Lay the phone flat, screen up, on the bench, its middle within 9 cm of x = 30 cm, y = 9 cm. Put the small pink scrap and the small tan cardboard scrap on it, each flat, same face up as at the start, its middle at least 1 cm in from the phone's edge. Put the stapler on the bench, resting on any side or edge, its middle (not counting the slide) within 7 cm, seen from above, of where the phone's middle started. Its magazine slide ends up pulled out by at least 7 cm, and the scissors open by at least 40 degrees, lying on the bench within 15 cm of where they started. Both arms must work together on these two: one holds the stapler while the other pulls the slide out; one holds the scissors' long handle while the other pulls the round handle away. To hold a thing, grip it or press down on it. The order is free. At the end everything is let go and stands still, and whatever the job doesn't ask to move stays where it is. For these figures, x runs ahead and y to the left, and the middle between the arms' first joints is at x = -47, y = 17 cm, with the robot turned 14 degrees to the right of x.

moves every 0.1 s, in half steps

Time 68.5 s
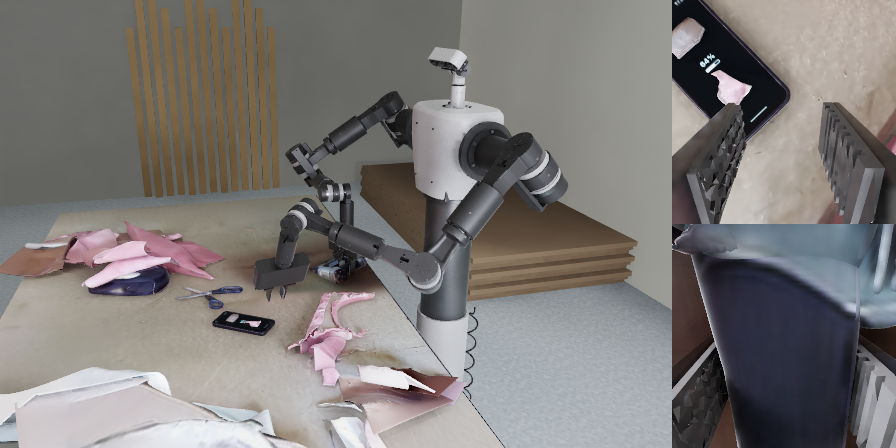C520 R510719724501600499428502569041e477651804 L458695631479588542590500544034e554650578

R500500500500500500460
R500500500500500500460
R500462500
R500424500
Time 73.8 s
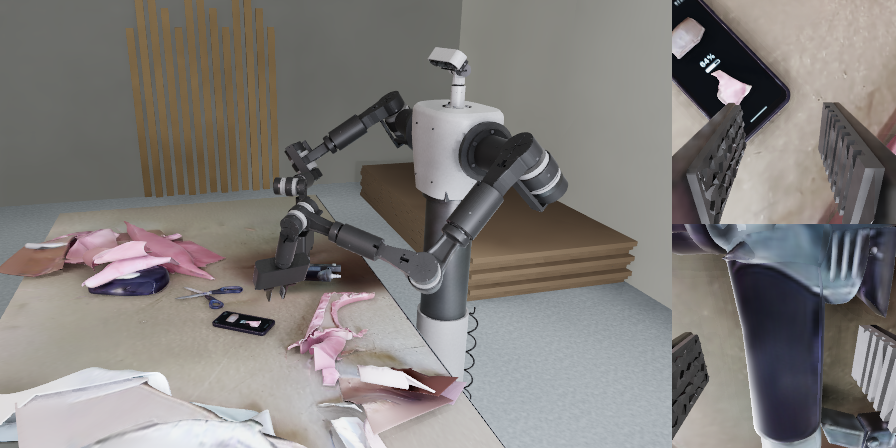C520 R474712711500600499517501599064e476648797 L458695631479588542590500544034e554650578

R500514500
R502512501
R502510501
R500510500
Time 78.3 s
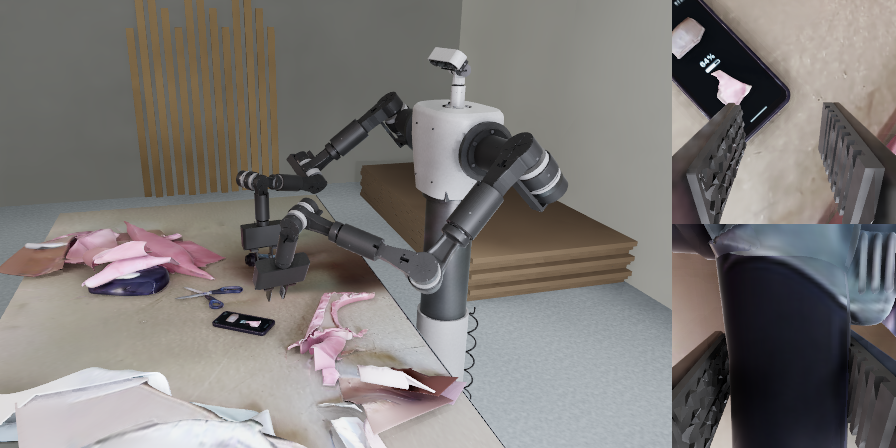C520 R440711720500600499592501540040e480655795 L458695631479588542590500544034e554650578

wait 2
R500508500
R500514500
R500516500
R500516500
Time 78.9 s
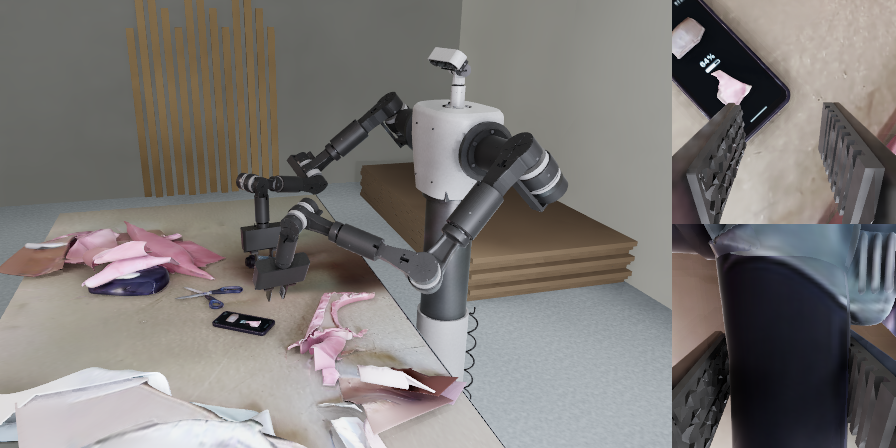C520 R440713721500600500592500540040e480656795 L458695631479588542590500544034e554650578

R502514501
R502512501
R500512500
R500510500
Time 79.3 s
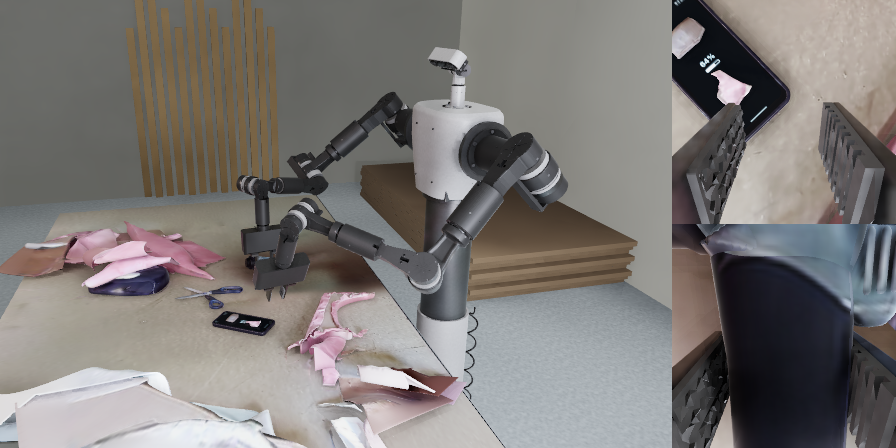C520 R440715720500600499592501540040e481657795 L458695631479588542590500544034e554650578

R500510500
R500508500
R502508501
R502506501
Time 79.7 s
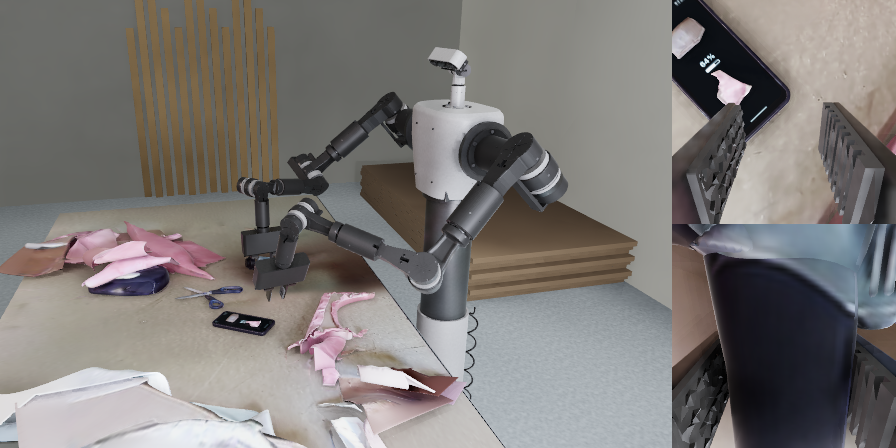C520 R440717720500600499592501540040e481657795 L458695631479588542590500544034e554650578

R500506500
R500506500
R499506502
R499506502
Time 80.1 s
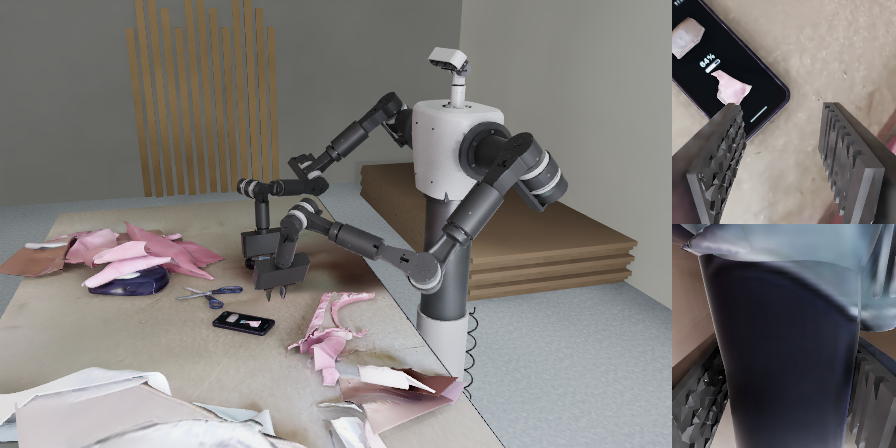C520 R440718720500600499592500540040e482658795 L458695631479588542590500544034e554650578

R500506500
R502506501
R502506501
R500506500
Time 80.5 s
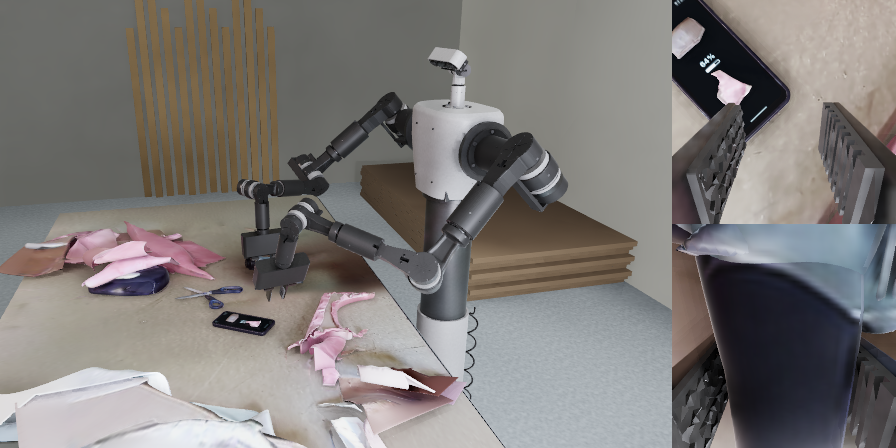C520 R440718720500600499592501540040e482658795 L458695631479588542590500544034e554650578

R500506500
R499506502
R499504502
hold
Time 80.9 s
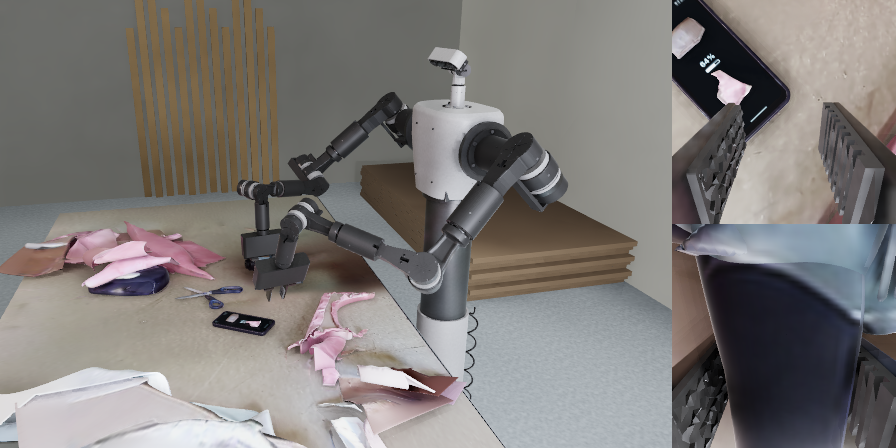C520 R440719720500600499592501540040e482658795 L458695631479588542590500544034e553651579

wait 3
L502518535499500497500e492508521
L511552623498502495500e480530572
L524578732498506493500e470550636
L546574811499510496500e472556683
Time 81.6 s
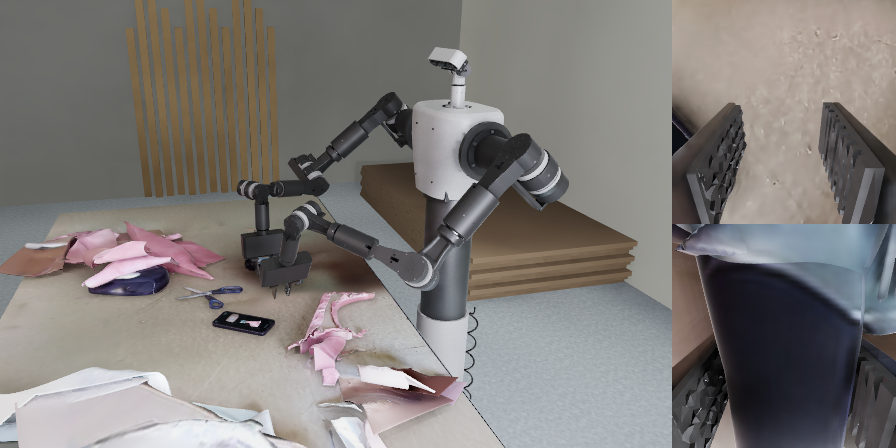C520 R440719720500600499592501540040e482658795 L460707662482590540590499544034e550657595

L536536705501508498500e485532618
L543512703504508501500e494522617
L544500723504504506500e498518635
L548486696506508506500e501514613
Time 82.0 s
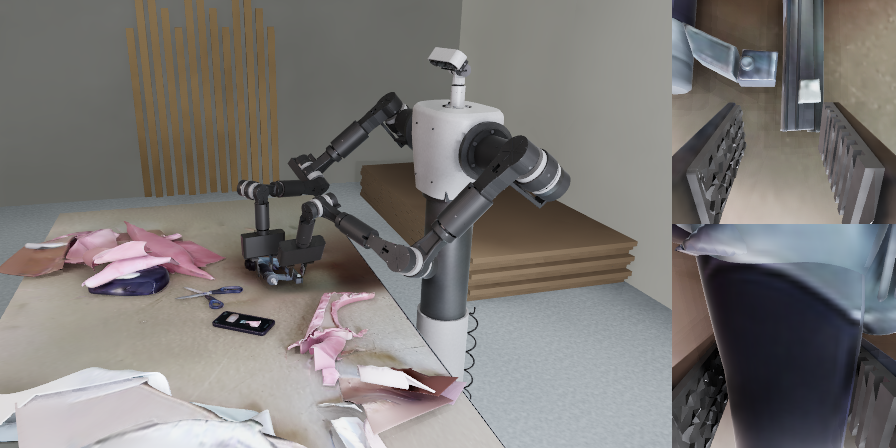C520 R440719720500600499592501540040e482658795 L469709706481589542592500540034e548662621

L524488585503504503500e501504549
L508498520
hold
hold
hold
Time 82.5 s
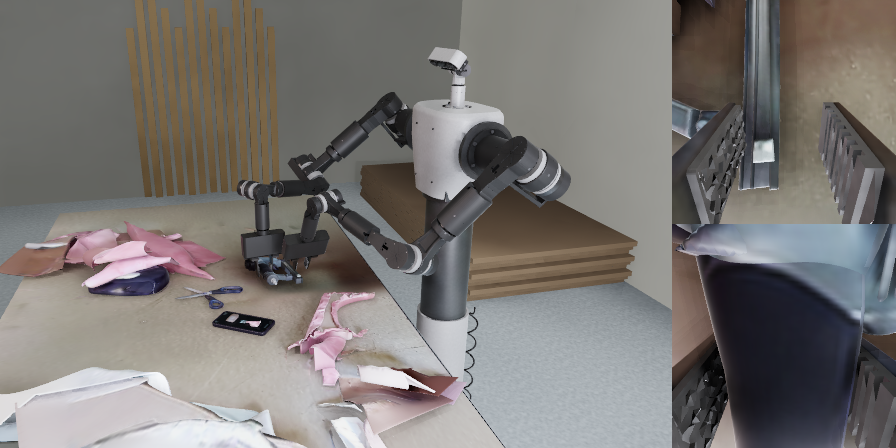C520 R440719720500600499592501540040e482658795 L471708713481588543592500539034e548662626

L498500499500500500488
L497502497500500500488
L497502497500500500494
L497504497e506508513
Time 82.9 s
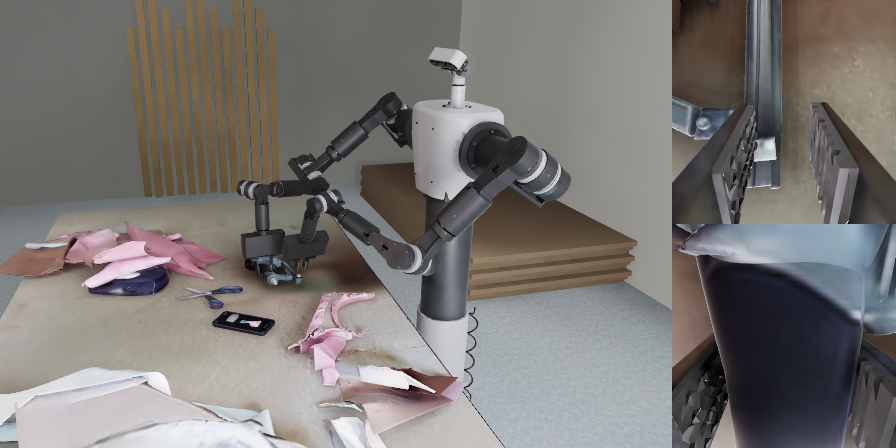C520 R440719720500600499592501540040e482658795 L470709712481588543592501540024e548663626

L497504497e508510514
L499502502
hold
L498502499
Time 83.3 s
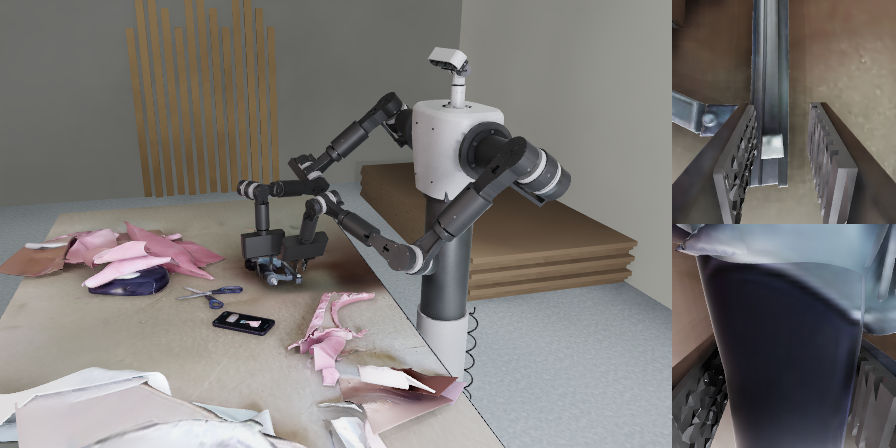C520 R440719720500600499592501540040e482658795 L470710711481588543592500540023e549664627

L497504497
L497504497
L497502497
L497502497
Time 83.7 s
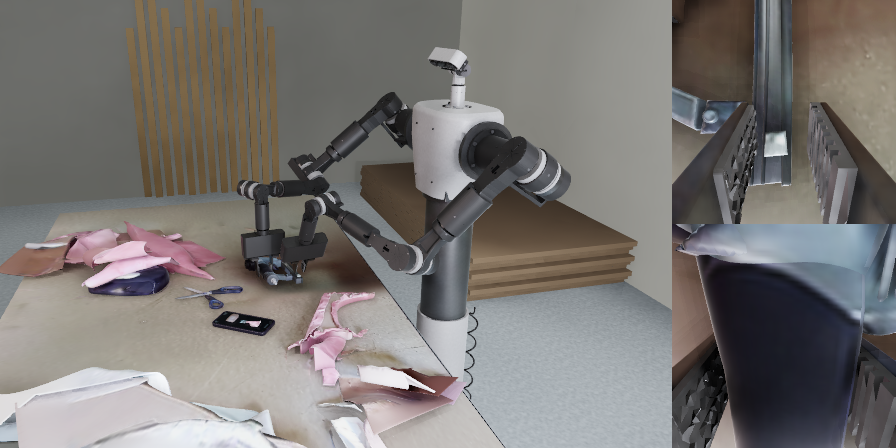C520 R440719720500600499592501540040e482658795 L469710711481588543592500540023e549664627

L497504497
L496502499
L498502499
L498504499
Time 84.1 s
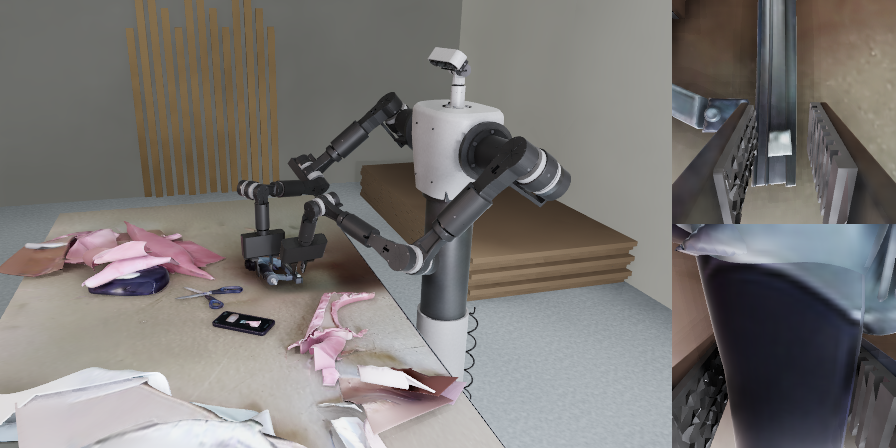C520 R440719720500600499592501540040e482658795 L469711710481588543592500540023e549664627

L500506500
L500506500
L498504499
L498504499
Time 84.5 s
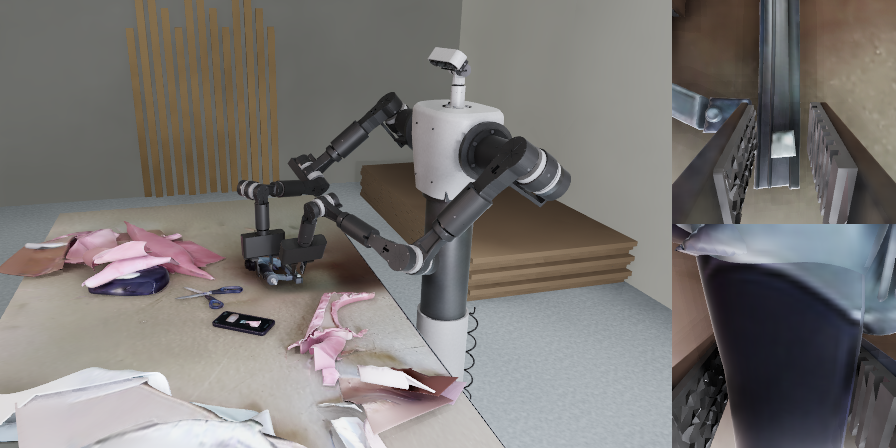C520 R440719720500600499592501540040e482658795 L468712710481588543592501540023e549664627

Le505506508
L500504500e505506508
L501504503
L500504500
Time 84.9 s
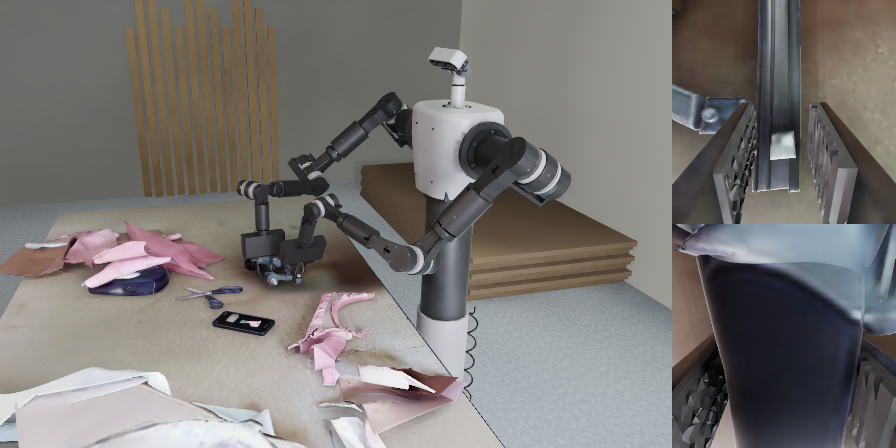C520 R440719720500600499592501540040e482658795 L469712710481588543592500540023e550665628

L500506500
L500506500
L500506500
hold
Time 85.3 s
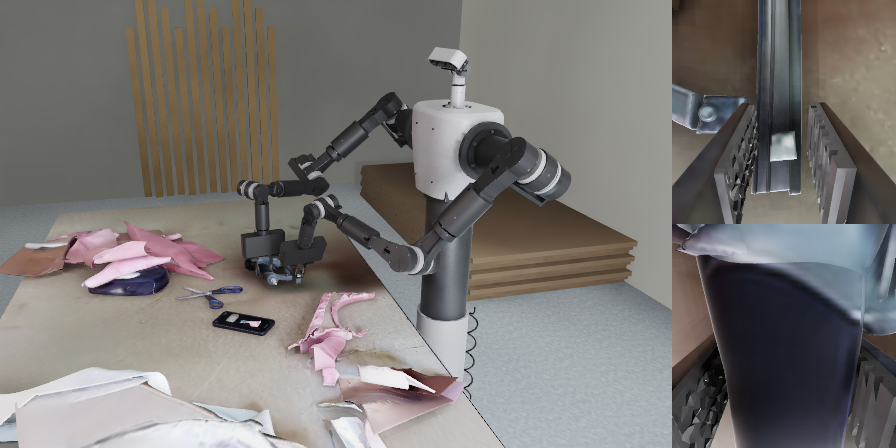C520 R440719720499600499592501540040e482658795 L468713710481588543592500540023e550665628

L500500500
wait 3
L500498500500500500478
L500498500500500500478
L500500500500500500489
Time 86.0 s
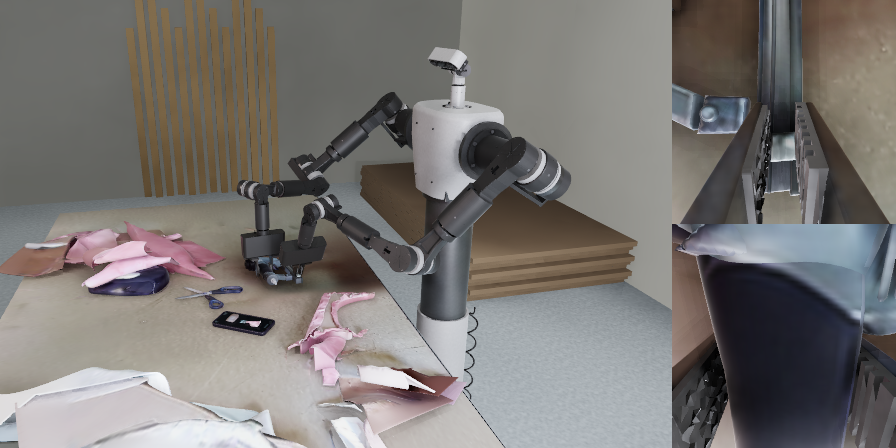C520 R440719720499600499592501540040e482658795 L468713710481588543592500540012e550665628

L500500500500500500490
L500498500500500500490
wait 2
L506500489
L510500478
L510500472
L509502476
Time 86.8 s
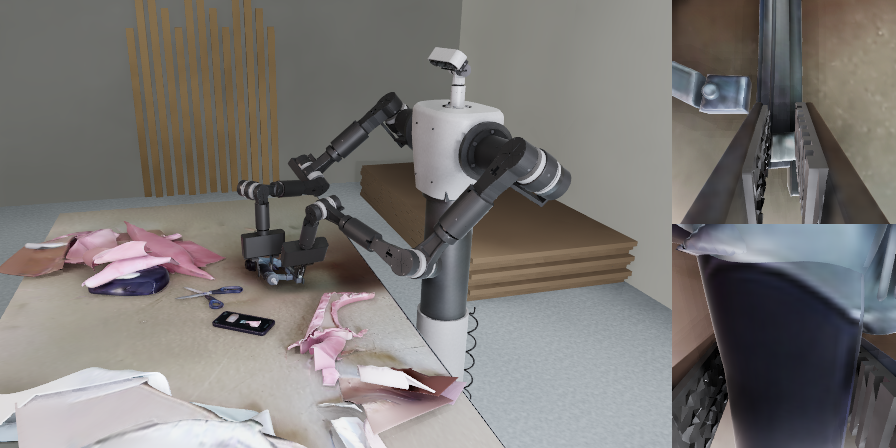C520 R440719720500600499592501540040e482658795 L470713707481588543592501540012e551666625

L509500476
L511500474
L512500472
L512500472
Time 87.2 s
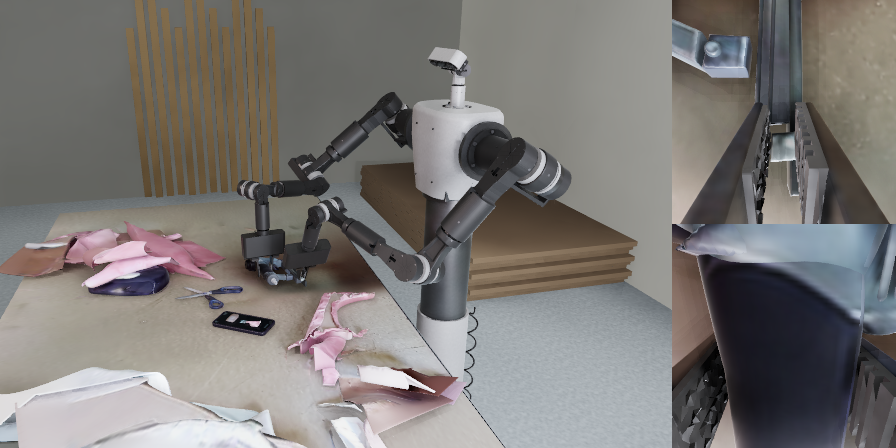C520 R440719720500600499592501540040e482658795 L472712702481588543592501540012e553669620

L511502476
L508500477e514514492
L506500483e512512496
L507500488
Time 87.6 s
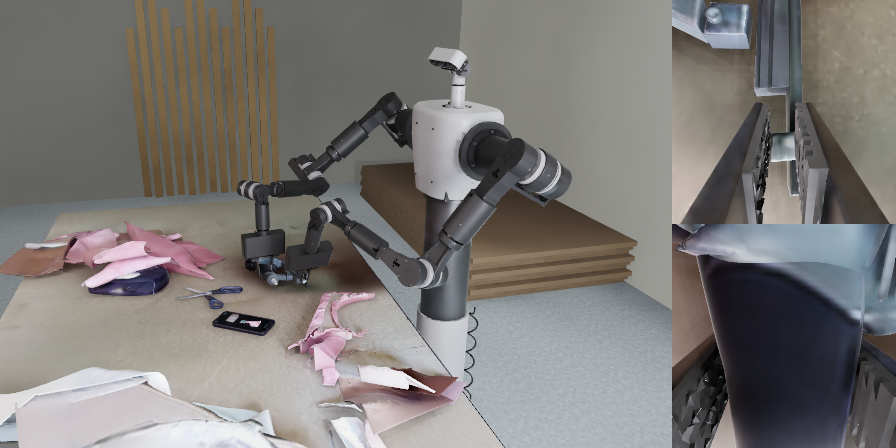C520 R440719720500600499592501540040e482658795 L474712698481588543592501540012e556671618

L508500484
L508500484
L505500485
L505500487
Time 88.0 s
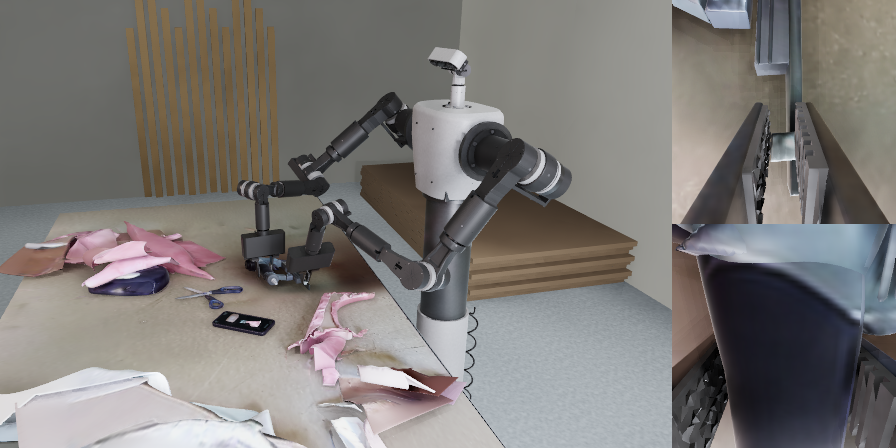C520 R440719720500600499592501540040e482658795 L475712695481588543592501540012e557672616

L504500489
L503500491
L503500491
L503500491
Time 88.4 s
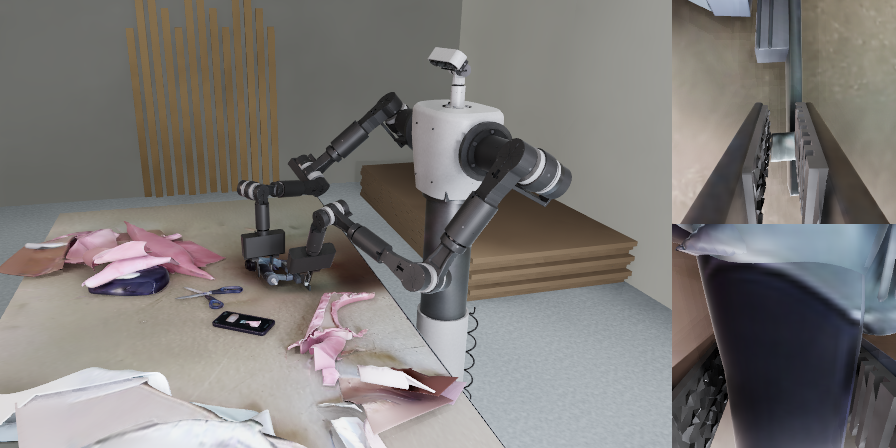C520 R440719720500600499592501540040e482658795 L476712693481588543592501540011e558672614

L503502492e509508503
L503500492e509508505
L505500498
L503500497
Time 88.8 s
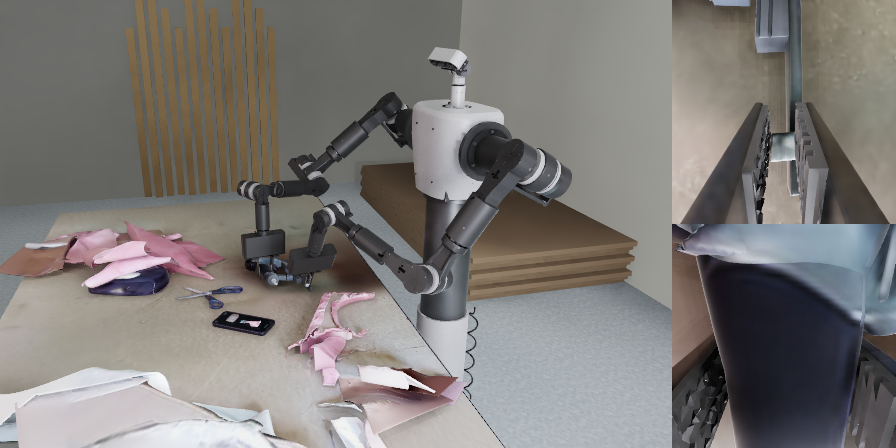C520 R440719720500600498591501540040e482658795 L477712692481588543592501540011e559674614

L502500494
L502500494
L502500494
L502500494
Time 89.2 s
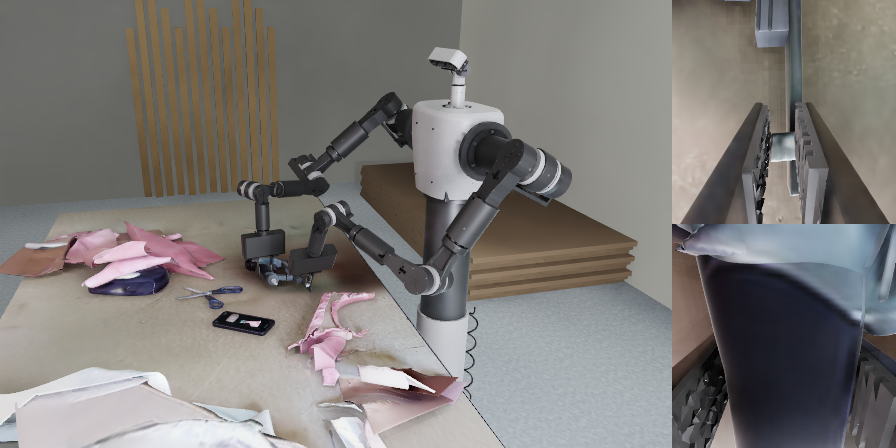C520 R440719720500600499591501540040e482658795 L477712691481588543592501540011e559674614

L502500494
L502498494
L502500494
L501500496
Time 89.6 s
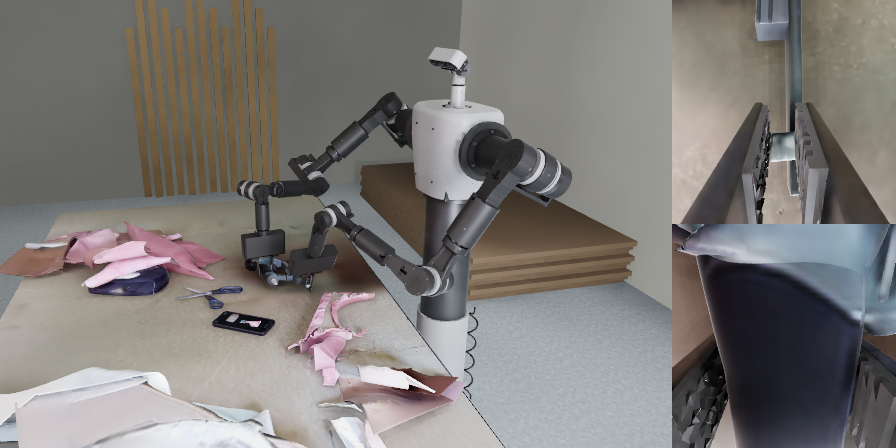C520 R440719720500600499592501540040e482658795 L477712690481588543592501540011e560674613

L501500496
L501500496
hold
hold
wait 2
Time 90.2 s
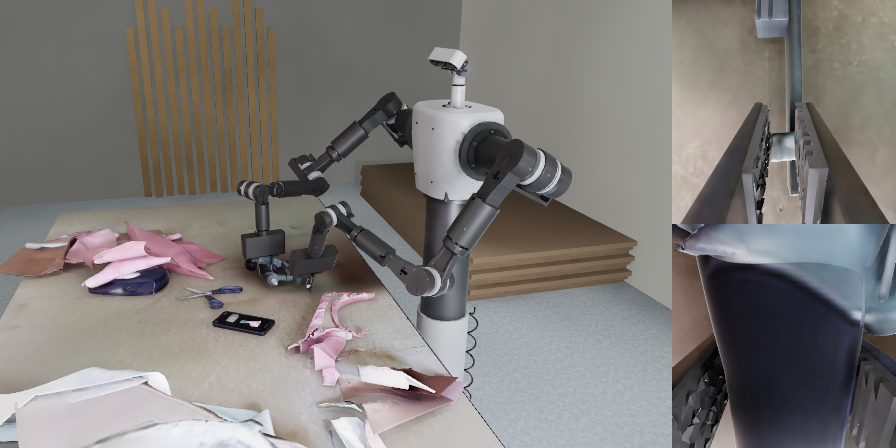C520 R440719720500600499592501540040e482658795 L477712690481588543592501540011e560674613

R501500498500500500525 L500498500500500500522
R500500500500500500525 L500500500500500500522
R500500500500500500519 L500500500500500500512
hold
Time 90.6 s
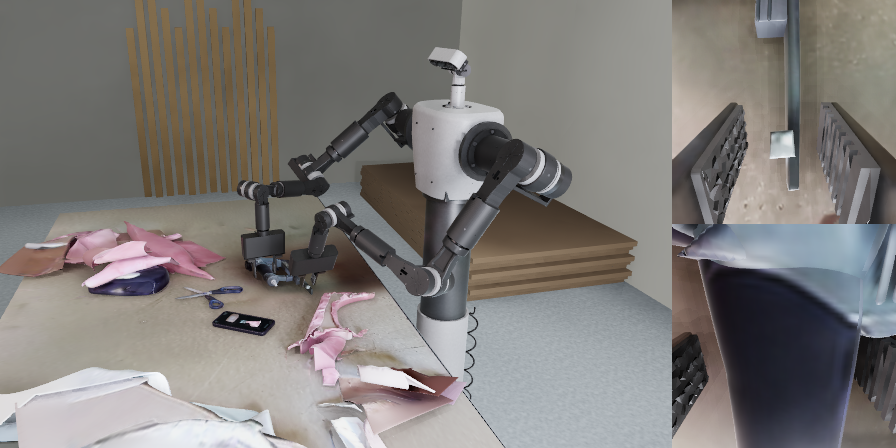C520 R440719720500600499592501540064e482658795 L478712690481588543592501540033e560674612

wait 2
R500458500 L504468489
R500412500 L509438480
R495392496 L509426469
R494392498 L514428461
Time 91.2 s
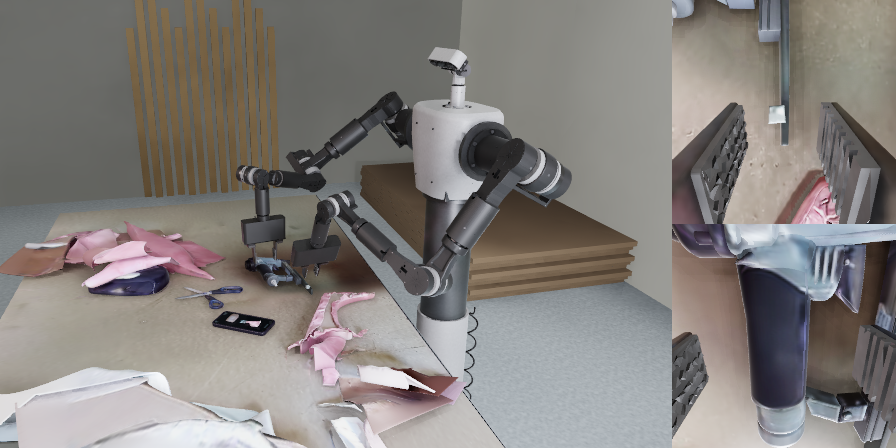C520 R441703720500600499591500540064e479653794 L481701685482588543592500539033e558672609

R494436498 L508458473
R494480498 L499488491
hold
hold
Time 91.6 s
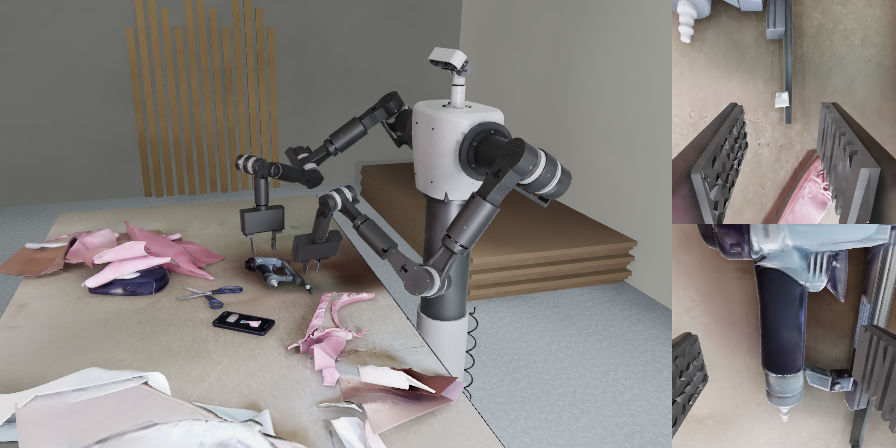C520 R440697720499600499591501541064e477650794 L481697683481588543592501540033e558671607

hold
hold
hold
hold
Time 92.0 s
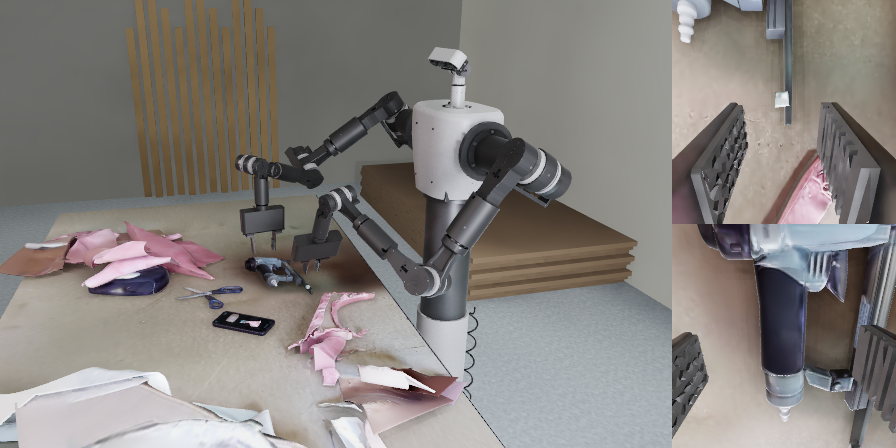C520 R440697720499600499591501541064e477650794 L481697683481588543592501540033e558671607

hold
hold
hold
hold
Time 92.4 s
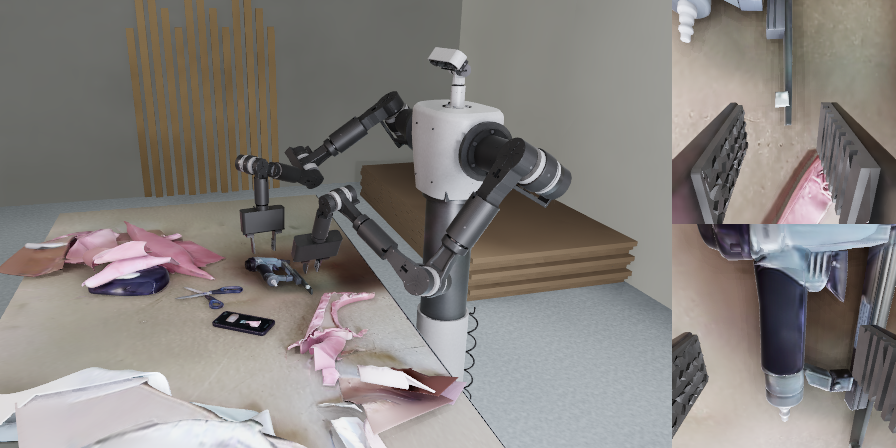C520 R440697720499600499591501541064e477650794 L481697683481588543592500540033e558671607

hold
hold
hold
hold
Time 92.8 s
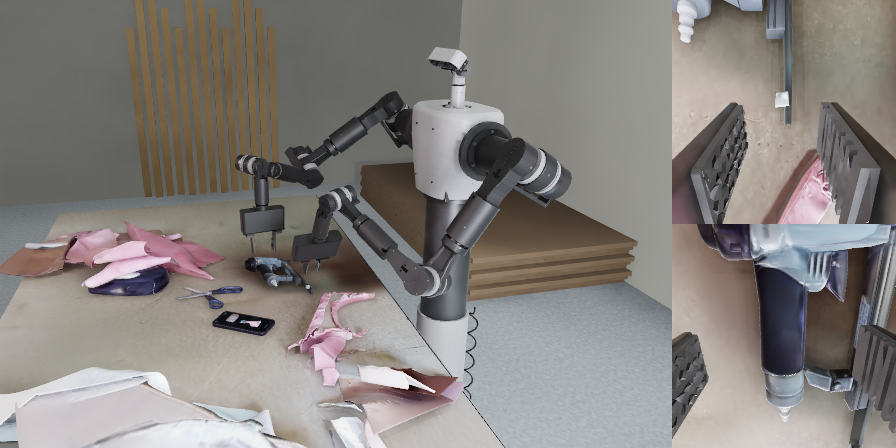C520 R440697720499600499591501541064e477650794 L481697683481588543592500540033e558671607

done
